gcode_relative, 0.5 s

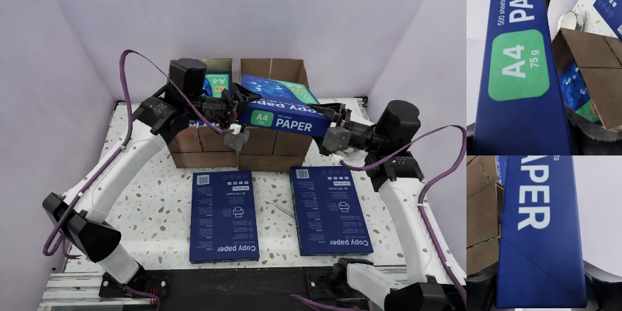R 342 -176 365, 43 90 -5, 45 -16 88, 48. L 357 -45 382, 14 -94 -31, -37 24 -90, 51. Camera -80 -1 851, 54 1 -84, 0 -100 -2

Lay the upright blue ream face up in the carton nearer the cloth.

T1 G91 G1 X8.7 Y-12.2 Z-16.5 A-0.6 B0.4 C-0.5 S6.3
T2 G91 G1 X11.0 Y-11.8 Z-20.2 A-1.1 B0.4 C-1.5 S6.4
